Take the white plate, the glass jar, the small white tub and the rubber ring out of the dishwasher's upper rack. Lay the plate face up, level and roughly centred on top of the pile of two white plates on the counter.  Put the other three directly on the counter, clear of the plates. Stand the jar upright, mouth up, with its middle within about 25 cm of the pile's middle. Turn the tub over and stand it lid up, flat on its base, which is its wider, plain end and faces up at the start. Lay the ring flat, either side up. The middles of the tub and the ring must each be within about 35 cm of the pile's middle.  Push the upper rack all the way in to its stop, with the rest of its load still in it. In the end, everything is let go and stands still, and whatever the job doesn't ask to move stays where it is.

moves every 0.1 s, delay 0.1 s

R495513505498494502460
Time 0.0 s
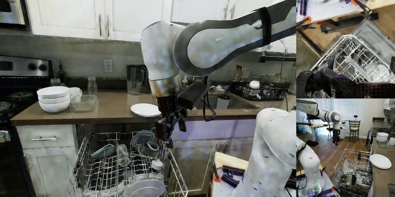C520 R531572349530595499440518422085e625477334

R489526511496488505460
R489529512496488505460
R488536515495486505467
R486539517495483506476
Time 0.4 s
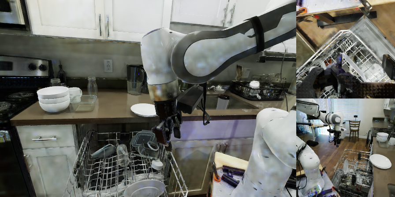C520 R527579352526597498448512416055e623477335

R488533515496485506485
R488535516496484506494
R487537516496482507500
R489532514497484506500
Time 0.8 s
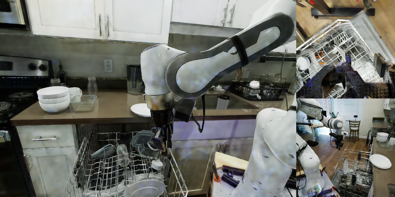C520 R523589356520598496461504408039e618476338

R488535515496484506500
R486537516496482506500
R488532515497484506500
R487535515496484506500
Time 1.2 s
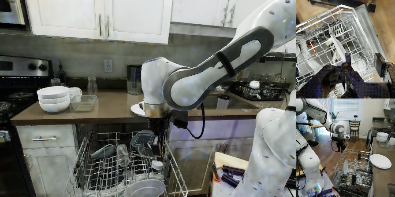C520 R519599360515599495475498403040e612476342

R485537516496482507500
R487532514496485506500
R487534513496484506500
R487533512495485506500
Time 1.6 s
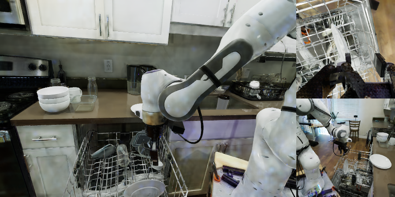C520 R515609365510599493491494401040e604476346

R487532510495485506500
R491523506496490504500
R491520505496492504500
R490516504496493504500
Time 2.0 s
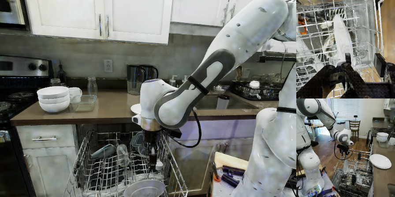C520 R513618368507599491504491401040e597477349

R489514505497493504500
R490512505497493504500
R490510504497494504500
R490509504497495503500
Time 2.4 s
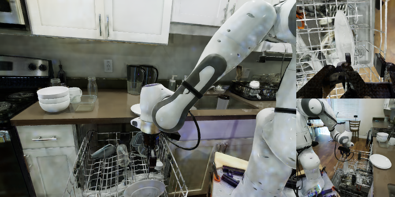C520 R512622369505599489511489401040e593478351

R491509504497496503500
R491508505498496503500
R491508505498497503500
R492505504498498503500
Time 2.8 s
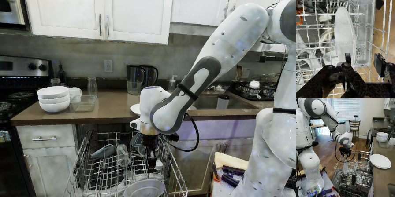C520 R511624370504599488515487402040e590479353

R493503503498499502500
R494501503
R495500503
R496499503
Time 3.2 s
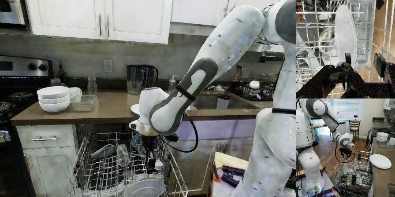C520 R510625370504599487516487402040e589479353

R496499502
R496499502
R497500502
hold
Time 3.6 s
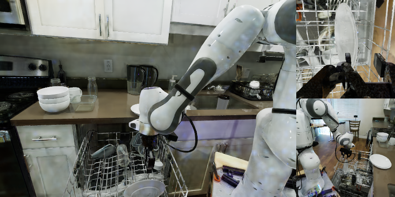C520 R509625371503599486516486402040e589479353

hold
hold
hold
hold
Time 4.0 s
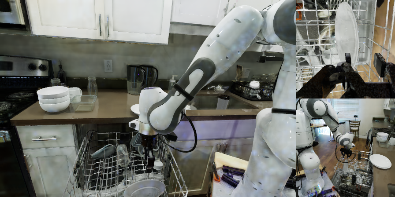C520 R509625371503599486516486402040e587480354

hold
R500514497
R500527495
R501536493499499500500
R502531493
R502528493
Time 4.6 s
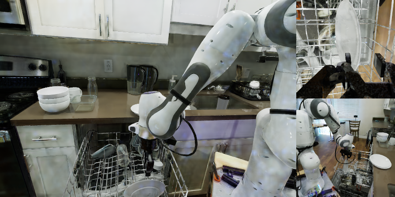C520 R509632370502599486516486402040e583481356

R501523493
R500519493
R499517494
R499514494
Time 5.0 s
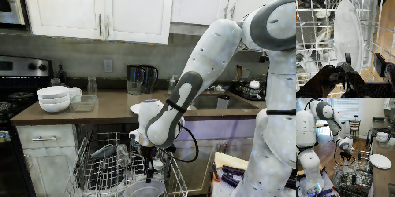C520 R509639370503599486517485402040e577484358

R499512495
R499511495
R499510495
R499510495
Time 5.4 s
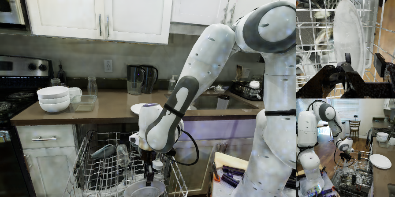C520 R509642369503599486517485402040e574486359

R498508495
R498505495
R498503495
R498501496
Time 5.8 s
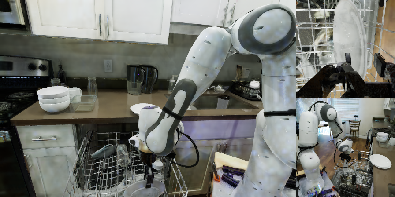C520 R509644369503599486517485402040e573487359

R499500496
R499500496
R499500496
R500500497
R500500498
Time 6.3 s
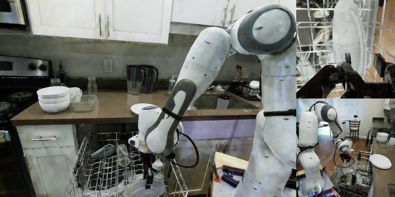C520 R509644368503599485517485403040e572487359

hold
hold
hold
R501500500500500500460
R501500500500500500460
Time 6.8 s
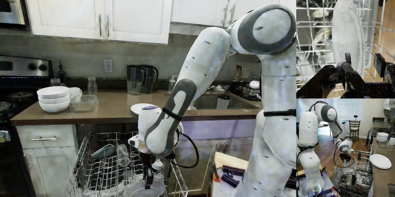C520 R509644368503599485517485403038e572487359

R501500500500500500463
R501500500500500500472
R501500500500500500481
R501500500500500500490
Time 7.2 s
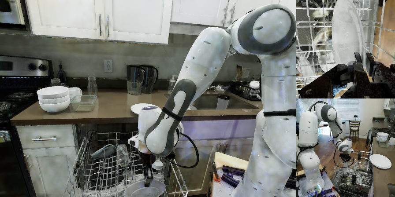C520 R509644368503599485517485403007e573487359

R501500500500500500493
R501500500500500500493
R501500500500500500493
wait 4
R501486497
R502473495
R502454491
R503436487
R504418485
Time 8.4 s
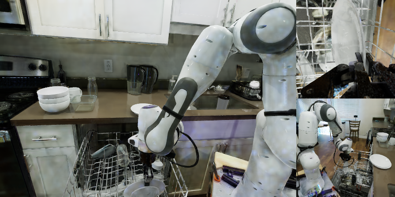C520 R508640367502599484518484403007e577484357

R507431488
R510428488
R510426494507503499493
R506419500512504499493
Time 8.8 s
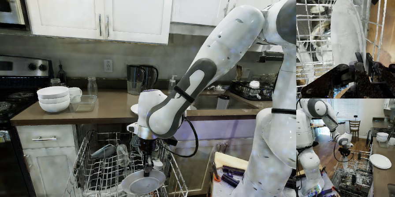C520 R508622363502599484518484403007e591478351

R501419510520505499493
R497421518525506500493
R494426525528507500493
R493431530529507501493
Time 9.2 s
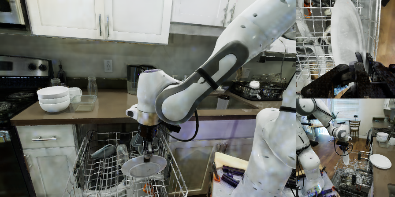C520 R506602365501600504515503401007e605476344

R492434535529508501493
R491435537529508501493
R490437541530509501493
R489438543530509501493
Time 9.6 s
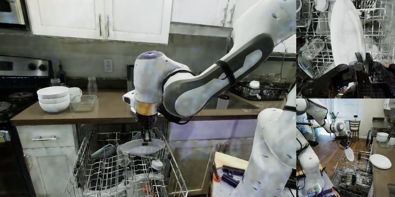C520 R503588373501596529511529405007e610476340

R490442548531509502493
R491446552531509502493
R493454556530509503493
R493461558528508503493
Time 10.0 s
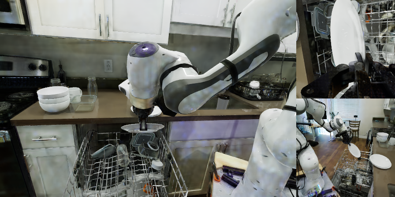C520 R501576385503584554506554416007e610476338

R494468552523507502493
R494476552521507502493
R494481554520507502493
R495484557521506503493
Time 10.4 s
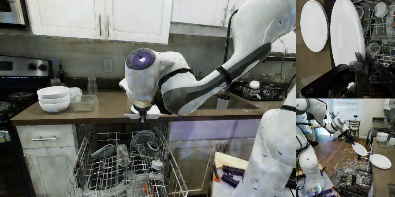C520 R501574398505573568503568427007e607476339

R495484545517505503493
R495486545516505503493
R495486547517505503493
R495487553519505503493
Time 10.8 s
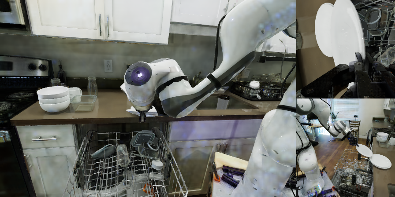C520 R502576410506565576501576435007e602476343

R495486544516505503493
R495488545515504503493
R494489548515504503493
R495490555516504503493
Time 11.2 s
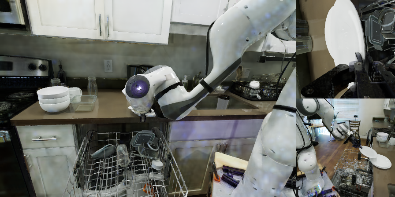C520 R503579420508557582500582443007e597477347

R495488546513504503493
R494492547511503503493
R494494548511503504493
R494496551511502504493
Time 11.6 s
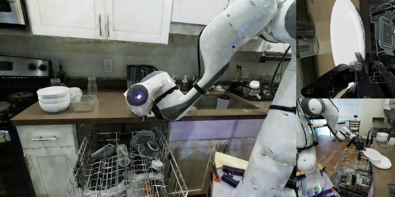C520 R504583431509552585499585448007e592478353

R494494544509502504493
R493495541508502503493
R491493536507501504493
R490492534507500504493
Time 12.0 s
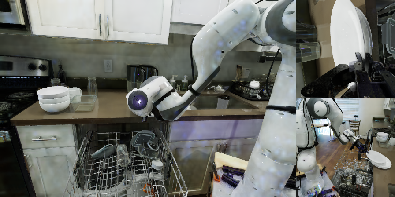C520 R505587440511550586499587450007e588480358

R490490531506500504493
R490489529506500504493
R490487526506500504493
R491486524506500504493
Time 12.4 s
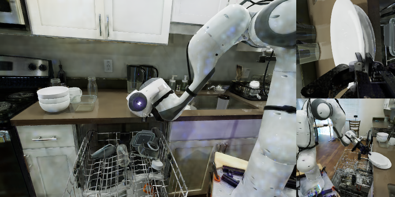C520 R505590445511550586498587450007e586481362

R491486523506500504493
R491486523506500504493
R491486524507500504493
R491484522507500504493
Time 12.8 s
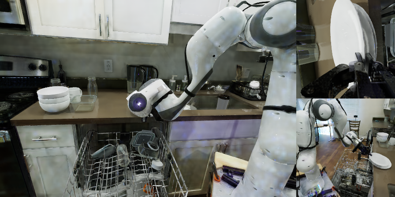C520 R505592447512550586498587450007e585482363

R492483519506500504493
R492481517506500504493
R492481516506499504493
R492481515506499504493
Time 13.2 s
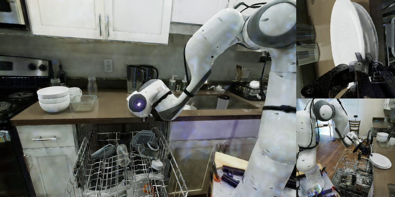C520 R505592448511550586498587450007e584482364

R492481515506500504493
R494483513505500503493
R496487509504500502493
R499492504
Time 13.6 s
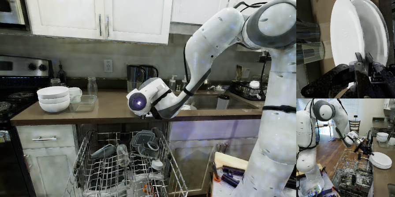C520 R503588452509546588496589454007e584482365

R501497501
R502499499
R502499499
R503499499
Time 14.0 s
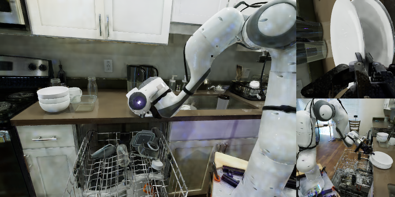C520 R503588452509546589495589455007e584482365

R502499499
R502499498
R501500498
R501500498
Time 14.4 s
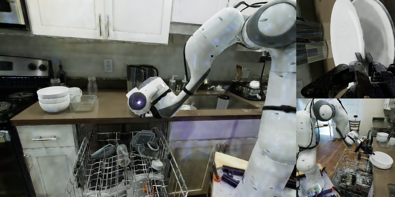C520 R503587453509545589495589455007e584482365

R501500497
R501500497
R501500498
hold
hold
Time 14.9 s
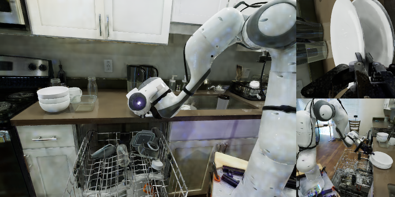C520 R503588452509545589496589455007e584482365

hold
R500503500
R500506500499500501493
R499508500
R499510501498500501493
R497512502
R496515502497500501493
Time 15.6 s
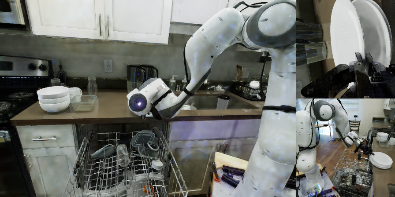C520 R504589452510545589495589455007e584482365

R496514502
R496512503
R495509503
R495507503
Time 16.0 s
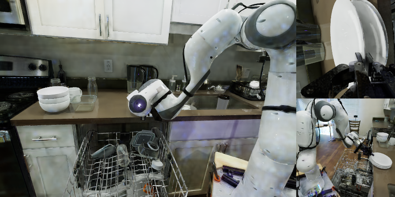C520 R504591451510546588495589454007e584483365

R495506503
R495506503
R495506503
R495505504
R495503504
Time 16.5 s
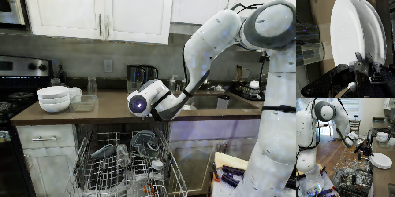C520 R504592452510547588495588453007e583483366

R496502503
R498500501
hold
hold
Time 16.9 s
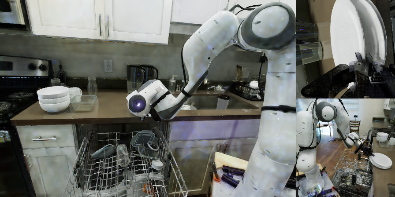C520 R503592452509548587494588453007e583483367

hold
hold
R501500499500500500514
R501500499500500500509
R501500499500500500508
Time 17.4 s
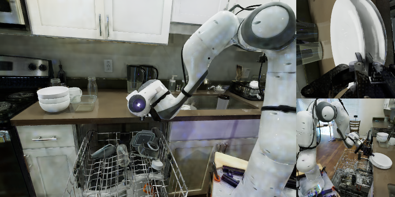C520 R502592453509547588494588453015e583483367

R502500499
R502501499
R502501499
R502501499
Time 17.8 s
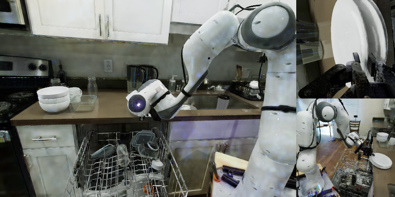C520 R502592453509547588494588453015e583483366

R502501499
R502501499
R502501499
R502501499
R502501499
R501497491
R500493484
R499488473500499498500
R500484463500498496500
R502485455500494490500
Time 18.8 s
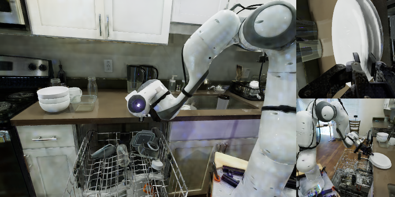C520 R501591448507548587495588452015e584483364

R503488450500490484500
R505493450499487480500
R506498452499486479500
R509506461499485478500
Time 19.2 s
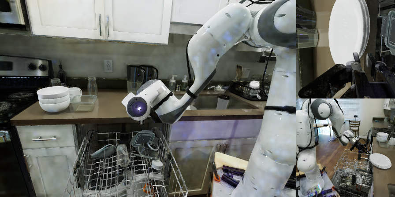C520 R499589434503548588515586452015e586481359

R511513468499485478500
R514523480498485478500
R513530488498484478500
R512537498497483479500
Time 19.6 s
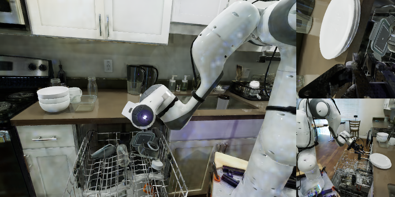C520 R502595426500549587540580455015e587480357

R511544505497483480500
R508539508497487484500
R508543511497488485500
R507545513496488484500
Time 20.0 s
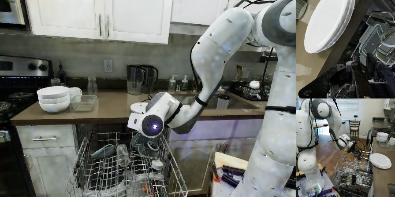C520 R506604428496550587559571462015e585481360

R506543512496489486500
R506546513496489486500
R506548514496488485500
R506546513497488486500
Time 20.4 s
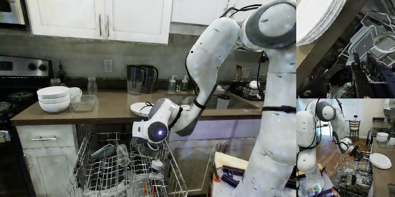C520 R510615432494552585572561468015e581484366

R506549514496489486500
R506551515496489486500
R504550516496489486500
R500540513497492490500
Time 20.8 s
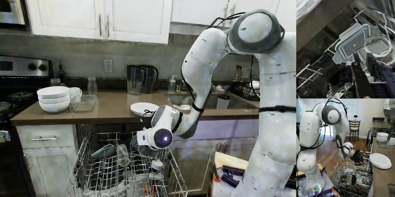C520 R514627436492554583583550476015e576488372

R498536512497493492500
R496532511498494493500
R496530510498495494500
R496528510498496494500
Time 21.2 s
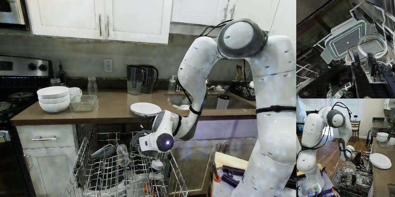C520 R516635438491556583588544480015e573492377

R496525509498496495500
R496522508498496496500
R496520508498497496500
R497519507498497496500
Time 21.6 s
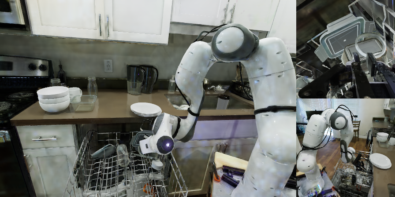C520 R516639440491556582590540482015e571495380

R496518507498497497500
R497519506498497497500
R497516505498498497500
R496514504498499498500
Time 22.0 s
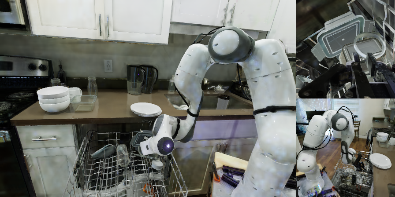C520 R517642441490557582591538484015e570496382

R495511504
R495510503
R496509503
R496509503
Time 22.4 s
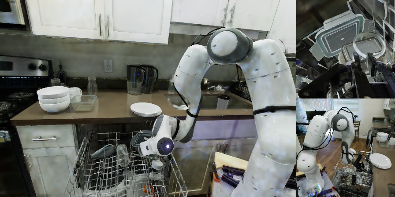C520 R516642441490557582591538484015e569497383

R496509503
R497507502
R498504501
hold
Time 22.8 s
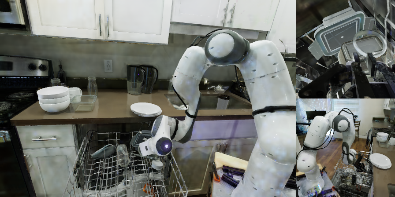C520 R516645442491558581591537484015e568499384

hold
R500498499
R501498499
R501498499
R501498499
R501498499
R501498499
R501498499
R501498499
R501503513500500500507
R500509527500500500507
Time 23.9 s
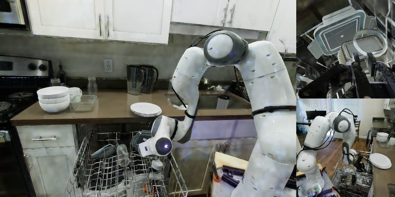C520 R515645442490558581592537484016e568499384

R500510527500500500505
R499516535
R497522538
R496521531
